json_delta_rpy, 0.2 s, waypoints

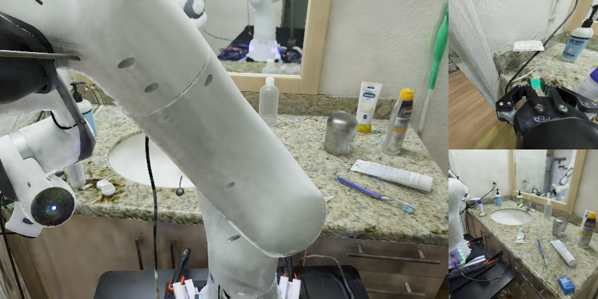R 337 494 32, 76 52 -40, 57 -82 1, 30. Camera -402 46 577, 85 -3 -53, -3 -100 0

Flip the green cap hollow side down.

{"arm": {"position": {"x": -27.2, "y": -25.9, "z": 23.3}, "rotation": {"roll": -3.5, "pitch": 5.8, "yaw": -5.1}, "grip": 0.00}}
